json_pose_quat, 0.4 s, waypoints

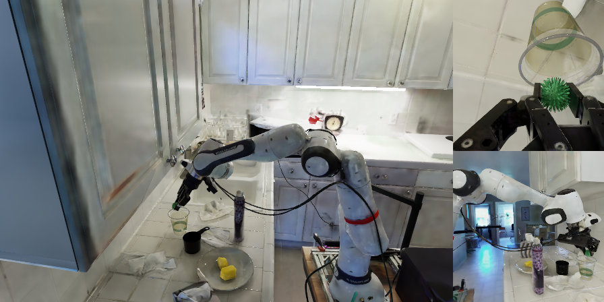R 714 -199 143, 52 12 -84, -23 97 0, 28. Camera 473 861 820, 2 -93 -37, -100 -2 0
{"arm": {"position": [0.714, -0.199, 0.143], "rotation": [0.278, -0.109, 0.954, 0.031], "gripper": 0.028}}

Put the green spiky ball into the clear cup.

{"arm": {"position": [0.708, -0.186, 0.137], "rotation": [0.281, -0.088, 0.956, 0.023], "gripper": 0.000}}
